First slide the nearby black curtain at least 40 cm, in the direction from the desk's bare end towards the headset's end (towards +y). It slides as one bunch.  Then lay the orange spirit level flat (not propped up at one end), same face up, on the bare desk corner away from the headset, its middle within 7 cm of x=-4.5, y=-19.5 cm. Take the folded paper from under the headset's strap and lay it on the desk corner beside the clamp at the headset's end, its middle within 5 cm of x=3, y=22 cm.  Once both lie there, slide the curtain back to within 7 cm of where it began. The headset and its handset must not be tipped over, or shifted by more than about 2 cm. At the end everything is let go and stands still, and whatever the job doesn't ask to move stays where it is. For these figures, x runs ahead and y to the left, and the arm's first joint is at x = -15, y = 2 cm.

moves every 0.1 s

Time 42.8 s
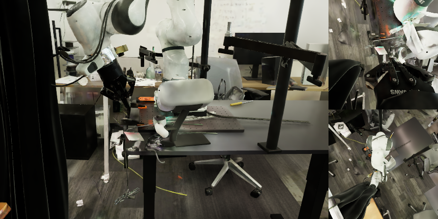C518 R469568467533590530594468493000e505429518

R493494476496461497500
R492493474497461497500
R490493471498461497500
R487492464500461496500
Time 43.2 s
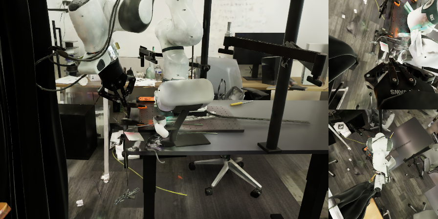C518 R468565460522590538589466529000e503430515

R484493458501461496500
R480493449503462495500
R476495443505462494500
R473496437507462494500
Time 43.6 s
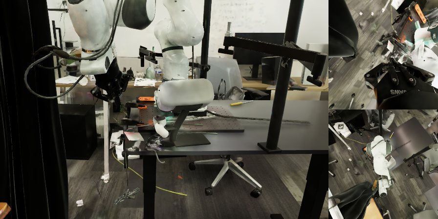C518 R462561448508588546571462559000e497434508

R471497433508463494500
R470498430509463494500
R470499428509463494500
R470499427509463494500
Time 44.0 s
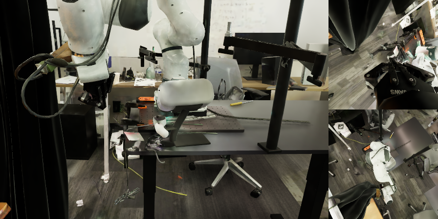C518 R454558431493584554544454577000e488442496

R470498427509464494500
R470498427509464494500
R469498427509464494500
R462499431509465494500
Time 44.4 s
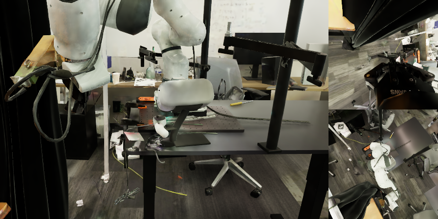C518 R445555413477580555512446583000e483453483

R455500436509467495500
R446502447507472495500
R439504457506476496500
R435505468505481497500
